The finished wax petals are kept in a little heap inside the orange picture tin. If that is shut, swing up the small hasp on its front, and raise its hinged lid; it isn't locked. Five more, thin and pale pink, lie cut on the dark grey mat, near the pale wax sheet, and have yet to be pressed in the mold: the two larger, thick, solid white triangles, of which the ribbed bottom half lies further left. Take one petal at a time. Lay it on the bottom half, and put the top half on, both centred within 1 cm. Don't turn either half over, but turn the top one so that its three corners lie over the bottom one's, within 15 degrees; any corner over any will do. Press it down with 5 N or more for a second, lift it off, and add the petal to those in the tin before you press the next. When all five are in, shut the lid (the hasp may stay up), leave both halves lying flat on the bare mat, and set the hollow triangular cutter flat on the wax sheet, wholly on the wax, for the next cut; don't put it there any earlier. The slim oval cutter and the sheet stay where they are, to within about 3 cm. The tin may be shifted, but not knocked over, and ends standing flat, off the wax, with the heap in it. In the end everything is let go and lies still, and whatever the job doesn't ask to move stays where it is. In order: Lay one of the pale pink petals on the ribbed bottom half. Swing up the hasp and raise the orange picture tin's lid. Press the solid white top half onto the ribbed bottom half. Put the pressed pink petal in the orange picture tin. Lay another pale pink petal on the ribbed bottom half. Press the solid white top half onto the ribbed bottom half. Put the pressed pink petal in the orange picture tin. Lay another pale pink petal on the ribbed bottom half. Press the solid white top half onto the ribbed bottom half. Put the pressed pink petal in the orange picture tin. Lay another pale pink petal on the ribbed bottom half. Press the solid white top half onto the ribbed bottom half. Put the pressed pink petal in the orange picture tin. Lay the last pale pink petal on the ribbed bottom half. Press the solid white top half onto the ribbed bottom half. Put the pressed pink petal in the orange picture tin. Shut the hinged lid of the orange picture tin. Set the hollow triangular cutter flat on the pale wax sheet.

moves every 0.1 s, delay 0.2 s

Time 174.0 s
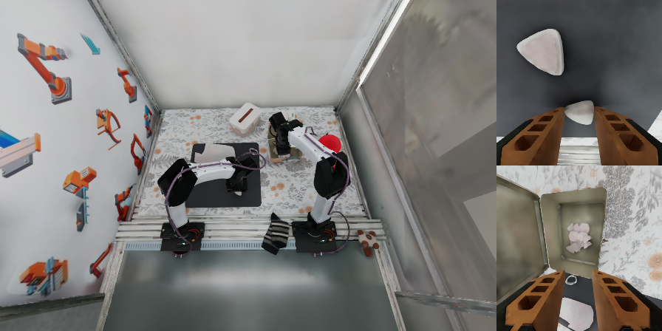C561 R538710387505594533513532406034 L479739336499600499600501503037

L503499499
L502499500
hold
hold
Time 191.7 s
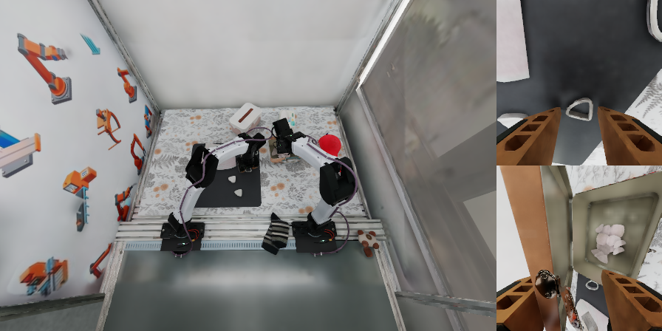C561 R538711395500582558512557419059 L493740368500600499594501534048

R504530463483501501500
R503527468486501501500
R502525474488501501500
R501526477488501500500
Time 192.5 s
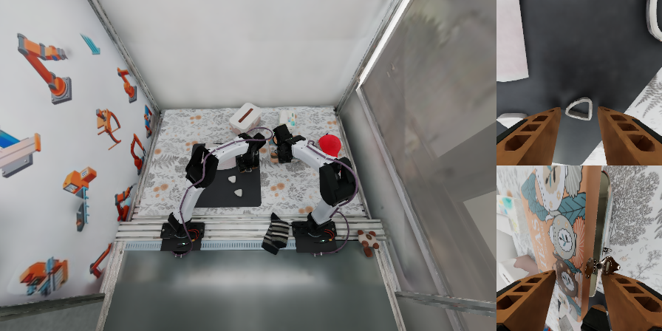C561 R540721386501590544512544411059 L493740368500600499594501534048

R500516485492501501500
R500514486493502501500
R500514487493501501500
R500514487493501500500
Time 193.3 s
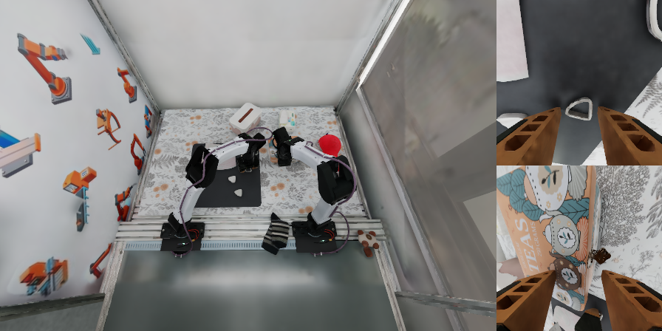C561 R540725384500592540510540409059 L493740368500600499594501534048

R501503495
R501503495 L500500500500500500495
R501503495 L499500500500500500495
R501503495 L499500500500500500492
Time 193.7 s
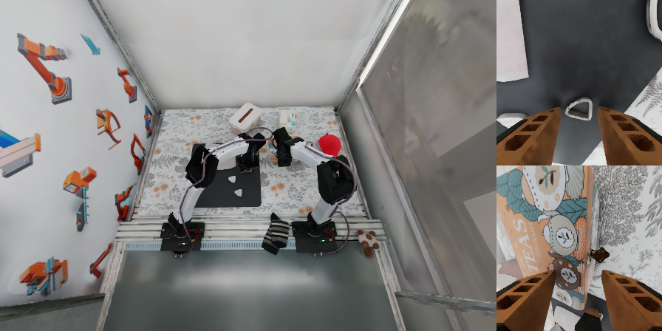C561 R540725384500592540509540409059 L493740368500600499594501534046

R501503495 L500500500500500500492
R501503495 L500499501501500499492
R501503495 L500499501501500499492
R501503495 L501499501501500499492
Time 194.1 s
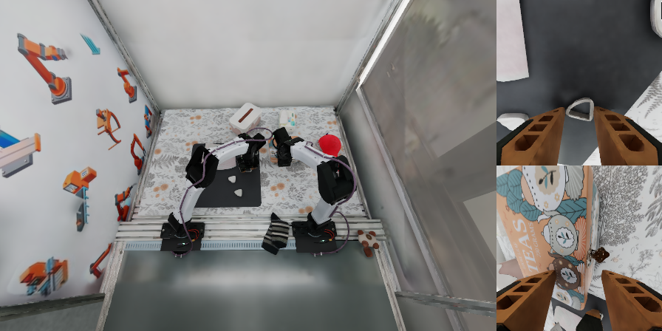C561 R540725384500592540509540409059 L493741367499600499594501534035

R501503495 L500499501501500499492
R501503495 L500499501501500499495
R501503495 L500499501501500499495
R501493495 L500488501501500499506
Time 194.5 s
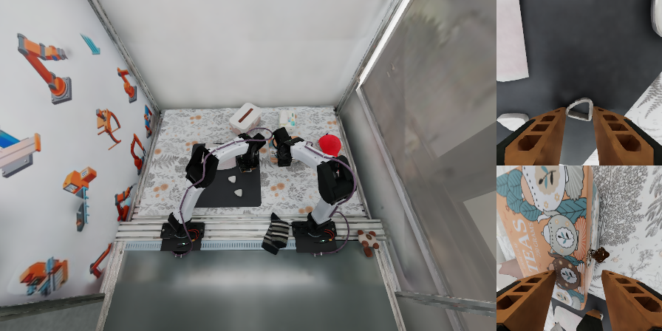C561 R540725384500592540509540409059 L493741367499600499594501534034

R501483495 L499477501
R501469492 L479470511
R501456491 L458463520
R501450480 L437461529
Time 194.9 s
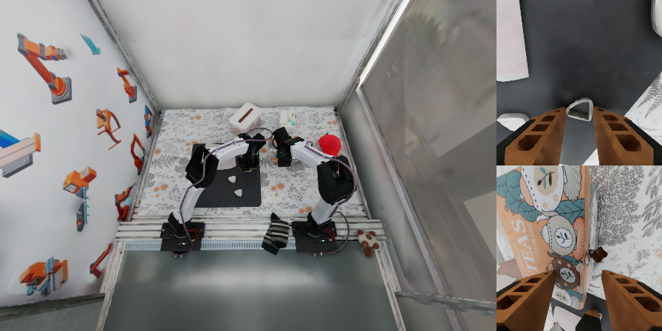C561 R540724382501593537510536407059 L493741367499600498594502534034

R502449466503499501500 L420462536
R502457463503499501500 L424477530
R504470467 L435491523501505500500
R506486478 L458505513500506500500
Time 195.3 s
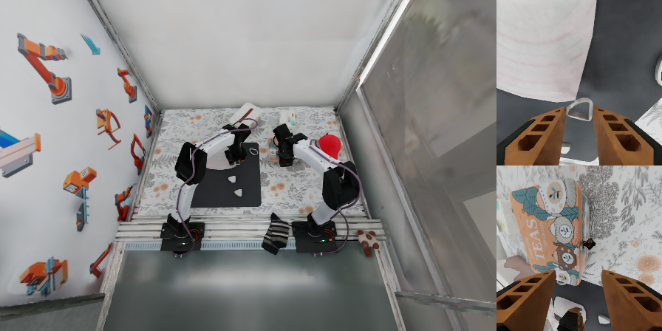C561 R539711375499593538510538408059 L471734379501600499592500539034

R505493487 L476511511503506499500
R504492494 L491508511505505498500
R502490497503500499500 L497506511505504498500
R502490498503500499500 L500499512506503498500
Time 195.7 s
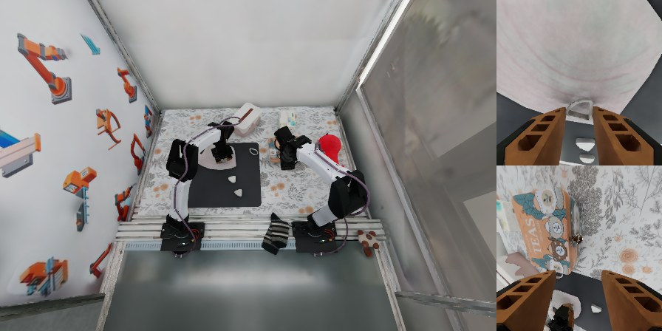C561 R540711370500594535509535407059 L460740379499600494593504536034

R502490498503499499500 L499499510505502498500
R503490499503500499500 L499499510505501498500
R503492500503500499500 L499498510505501498500
R502495501 L499498510505501498500
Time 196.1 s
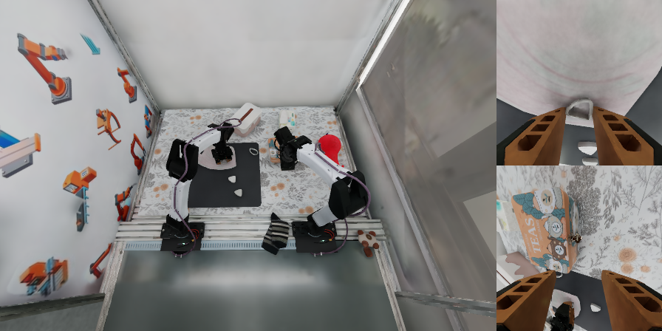C561 R540709370499593536509536407059 L460740379499600494594503534034

R501498501 L499498510505501498500
L499498510504501498500
L499498510504501498500
L499498510504501498500
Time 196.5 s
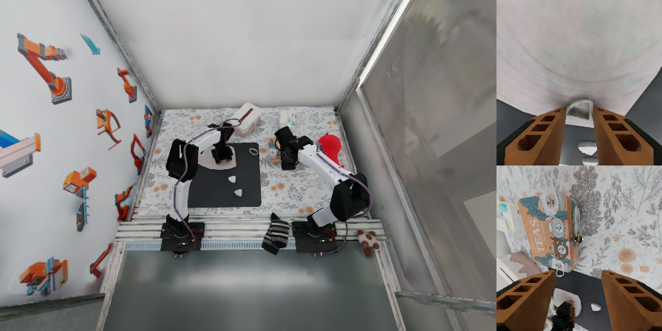C561 R541708370500593537510537408059 L460740379499600494594503534034

L499498510504501499516
L499497510504500499516
L499488509504500499511
L498480505
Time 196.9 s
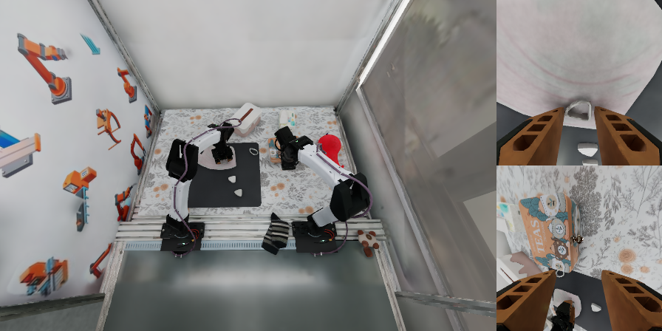C561 R541708370501593538510537408059 L460740381500600497594501533049

L496463498
L495447492
L490443482
L486444473
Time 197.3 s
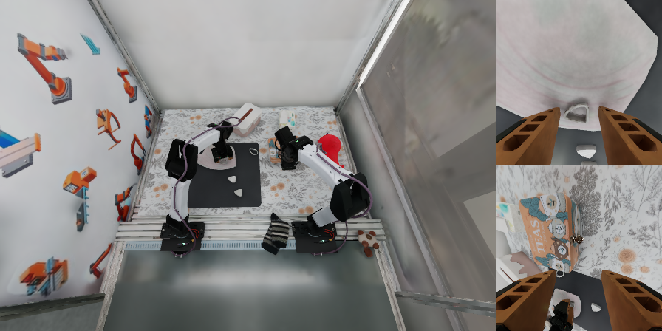C561 R541708370501593538510537408059 L460738382500600498594500534049

L486456472
L486472471497500502500
L489486478496500503500
L491491484496500502500
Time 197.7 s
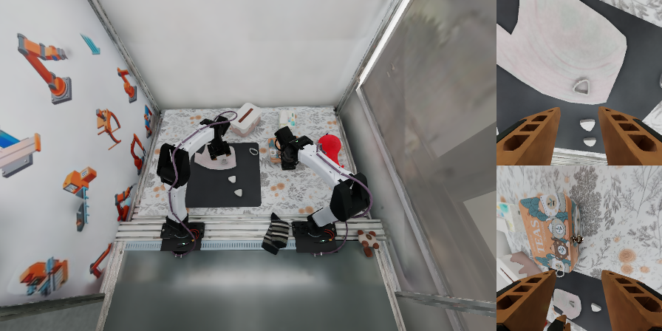C561 R541708370501593538510537408059 L458724378503600503594497533049

L493490488497500502500
L493488490
L494488490
L494488490
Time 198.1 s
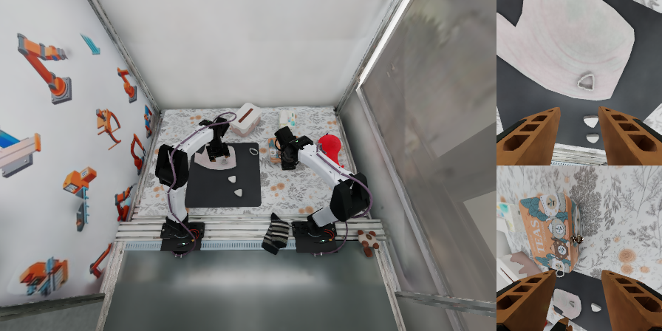C561 R541708370501593538510537408059 L457725376502600500594498533049

L495488491
L496490494
L497494498
L499498500
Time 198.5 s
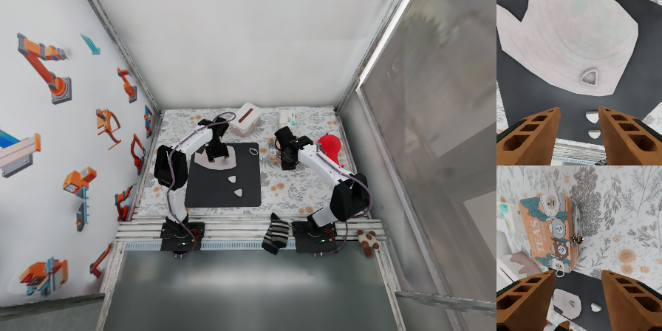C561 R541708370501593538510537408059 L456722373501600499594499533050

L500500502
L500500503
L500500503
L500500503
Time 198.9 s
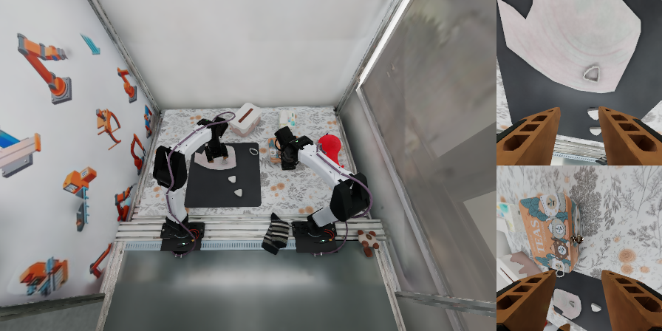C561 R541708370501593538510537408059 L455722373500600498594500533050

L501500503
L501500503
L501500503
L501500503
L501500503
L501500503
L501500502
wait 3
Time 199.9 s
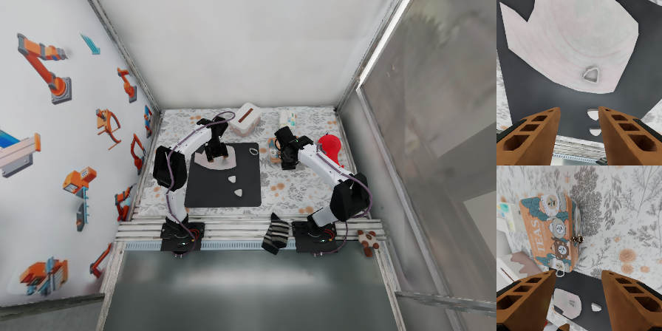C561 R541708370501593538510537408059 L455722373501600499594500533050

hold
hold
hold
hold
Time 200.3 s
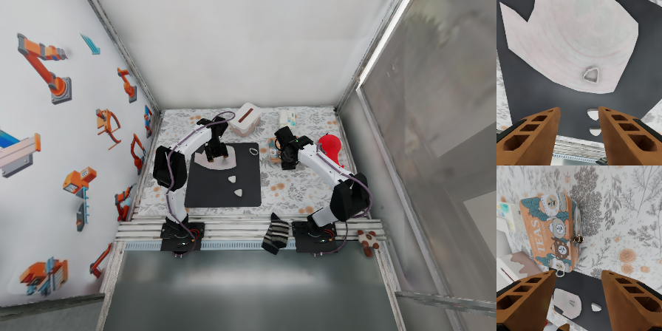C561 R541708370501593538510537408059 L455722373501600499594500533050

hold
hold
hold
hold
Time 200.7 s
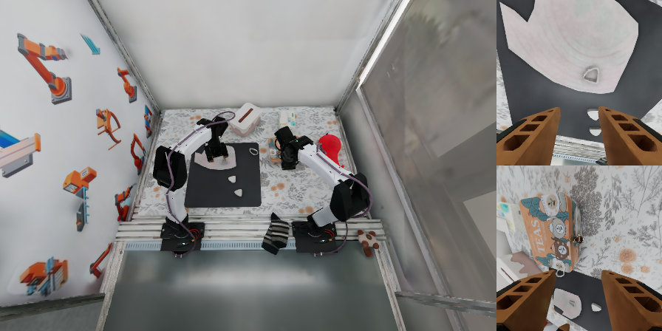C561 R541708370501593538510537408059 L455722373501600499594500533050

hold
hold
hold
hold
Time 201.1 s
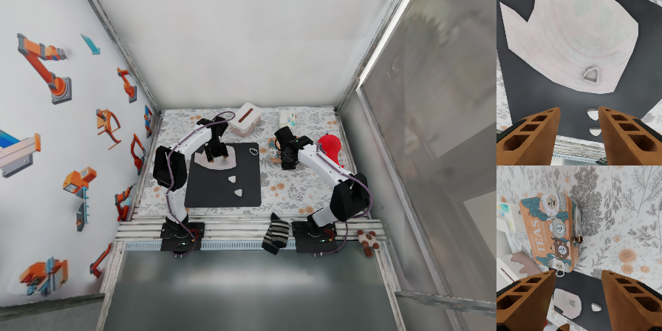C561 R541708370501593538510537408059 L455722373501600499594500533050

done
